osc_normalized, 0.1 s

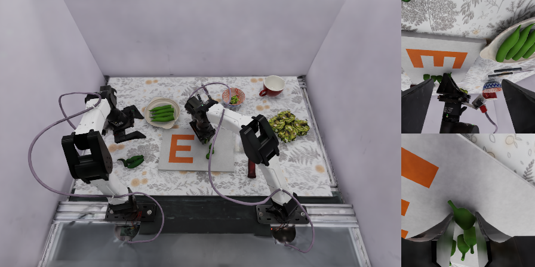R 330 7 31, 19 10 -98, 52 -86 1, 25. L 329 284 134, 13 -26 -96, 97 24 7, 93. Camera -198 2 934, 53 2 -85, 2 -100 -2

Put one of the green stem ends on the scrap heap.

[0.004, 0.001, 0.049, 0.003, -0.003, 0.000, 0.60, 0.000, 0.000, 0.000, 0.000, 0.000, 0.000, -0.99]
